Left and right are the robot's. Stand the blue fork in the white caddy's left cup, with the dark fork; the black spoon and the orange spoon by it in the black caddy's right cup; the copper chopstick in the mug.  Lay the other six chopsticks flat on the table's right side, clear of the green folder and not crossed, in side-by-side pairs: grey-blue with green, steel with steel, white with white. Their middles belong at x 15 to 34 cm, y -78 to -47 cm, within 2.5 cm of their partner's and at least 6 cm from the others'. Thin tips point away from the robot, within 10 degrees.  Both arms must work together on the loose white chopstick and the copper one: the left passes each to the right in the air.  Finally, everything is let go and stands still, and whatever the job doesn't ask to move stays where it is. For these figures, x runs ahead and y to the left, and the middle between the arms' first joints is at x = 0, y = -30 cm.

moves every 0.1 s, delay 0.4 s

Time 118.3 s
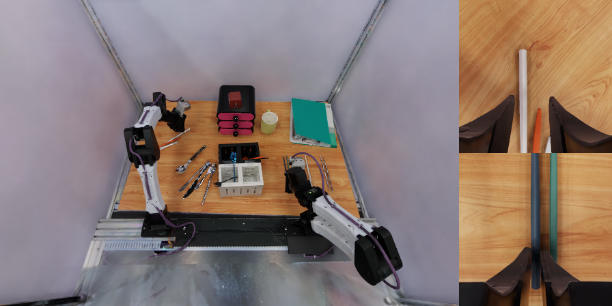C559 R567733350499570571600500501007 L433724428550579535561497420030

L501510495497503502500
L501508495497502501500
L502506495497502501500
L503505495497501501500
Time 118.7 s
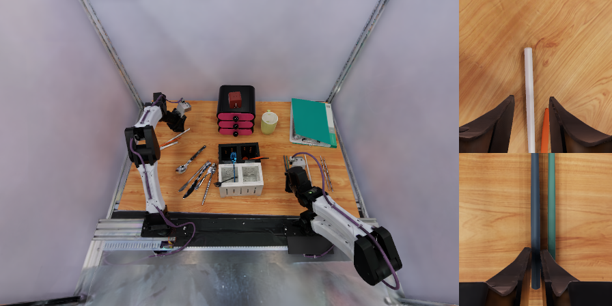C559 R567732351500569572600500500007 L432726428549580535558500419030

L503505495497501500500
L502504495
L502503495
L501501497
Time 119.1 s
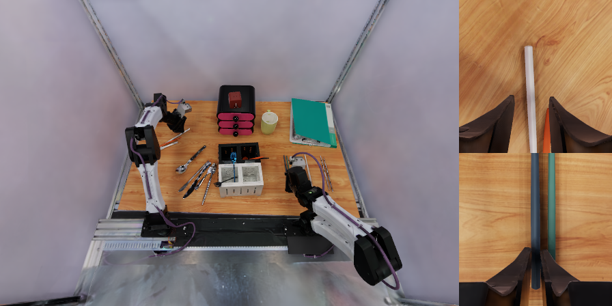C559 R567732351500569572600500500007 L432727428548581534557500418030

hold
hold
hold
hold
